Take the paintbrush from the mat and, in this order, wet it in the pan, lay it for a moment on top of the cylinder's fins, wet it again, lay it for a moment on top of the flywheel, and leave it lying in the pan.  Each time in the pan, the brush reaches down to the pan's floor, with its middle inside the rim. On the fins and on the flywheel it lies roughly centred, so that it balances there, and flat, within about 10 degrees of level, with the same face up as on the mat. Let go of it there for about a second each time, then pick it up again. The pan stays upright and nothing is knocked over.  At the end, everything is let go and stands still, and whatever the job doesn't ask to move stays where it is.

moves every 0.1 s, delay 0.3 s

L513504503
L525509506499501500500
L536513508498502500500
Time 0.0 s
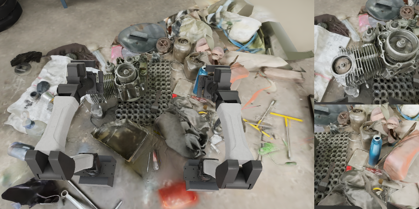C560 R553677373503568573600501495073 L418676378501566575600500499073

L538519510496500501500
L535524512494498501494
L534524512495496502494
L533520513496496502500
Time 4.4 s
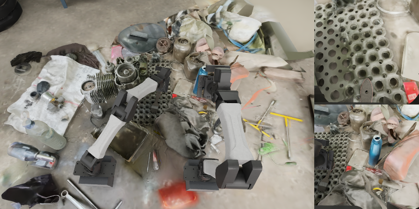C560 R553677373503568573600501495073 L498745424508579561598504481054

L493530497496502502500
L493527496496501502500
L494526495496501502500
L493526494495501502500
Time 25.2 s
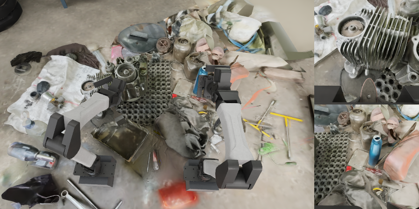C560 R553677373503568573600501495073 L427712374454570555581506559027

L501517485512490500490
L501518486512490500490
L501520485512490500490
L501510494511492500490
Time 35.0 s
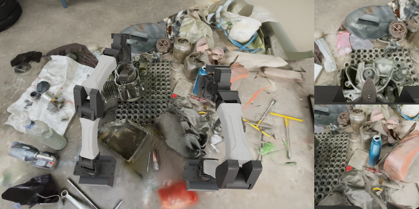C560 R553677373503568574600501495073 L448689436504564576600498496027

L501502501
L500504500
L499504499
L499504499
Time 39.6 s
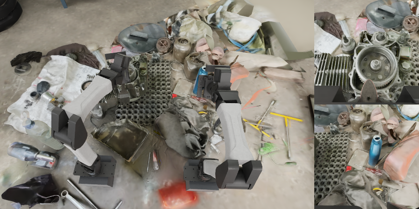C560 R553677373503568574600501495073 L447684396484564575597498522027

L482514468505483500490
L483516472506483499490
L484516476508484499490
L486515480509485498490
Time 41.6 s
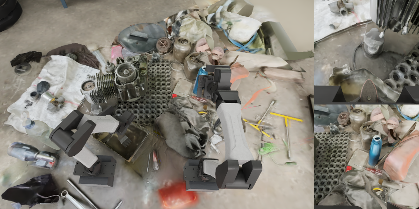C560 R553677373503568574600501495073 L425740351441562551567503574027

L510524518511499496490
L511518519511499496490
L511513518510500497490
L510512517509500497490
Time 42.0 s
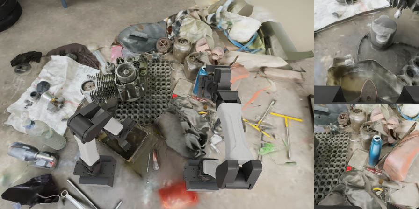C560 R553677373503568574600501495073 L424753349439562549565504576027

L508506515508500498490
L508499514508500499490
L508496513507500498526
L507496513507499498526
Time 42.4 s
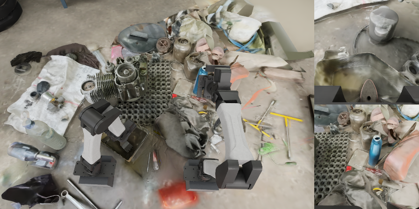C560 R553677373503568574600501495073 L424759350439561551565501576027

L507496513506499498525
L510497515507499496506
L512497516507499495500
L508497511504500498500
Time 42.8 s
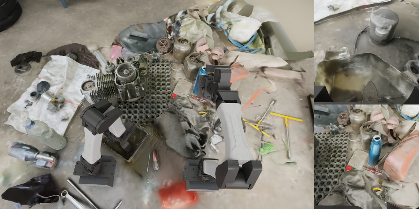C560 R553677373503568574600501495073 L423759350438560551565502576051

L502499504
L499484499
L498469497
L505450490495500497509
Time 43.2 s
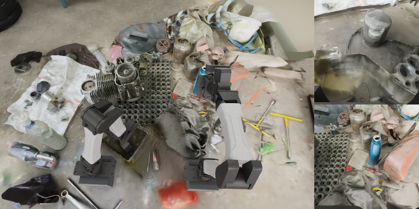C560 R553677373503568574600501495073 L427758354441559555564493576051

L512439484491501494509
L519441472485502490517
L520450459479503490510
L508474456478502495506
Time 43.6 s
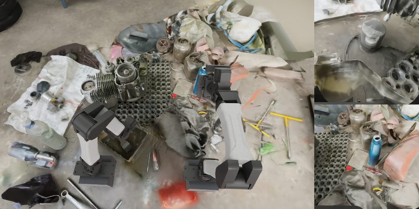C560 R553677373503568574600501495073 L430745357444560557563487576061

L496493460480501500500
L489505467484500503500
L490505475488501503500
L494503482491501502500
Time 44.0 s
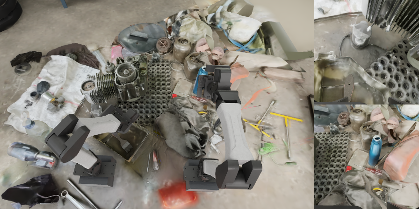C560 R553677373503568574600501495073 L438731353453571553564485576071

L495502485493501501500
L496501488495501501500
L497500492497501501500
L498499495
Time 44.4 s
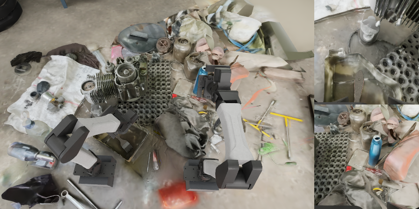C560 R553677373503568574600501495073 L436732348451574547564493577071

L499500497
hold
hold
hold
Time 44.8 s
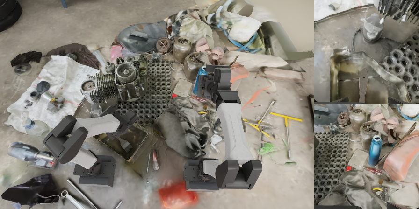C560 R553677373503568574600501495073 L435732347451575546564495577071

hold
hold
hold
hold
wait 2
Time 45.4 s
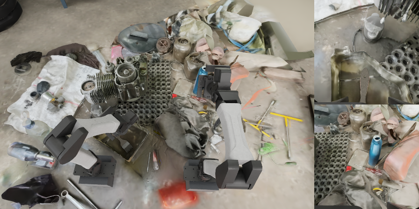C560 R553677373503568574600501495073 L435732346451575545564496576071

hold
hold
hold
hold
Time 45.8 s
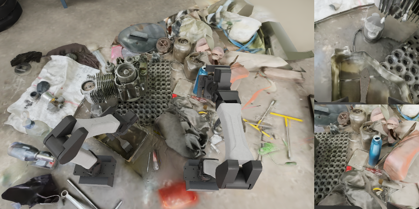C560 R553677373503568574600501495073 L435732346451575545564496576071

hold
hold
hold
hold
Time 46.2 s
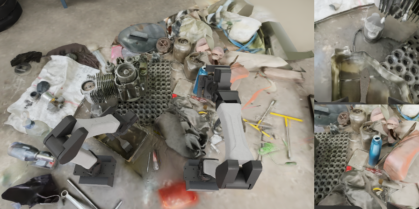C560 R553677373503568574600501495073 L435732346451575545564496576071

done
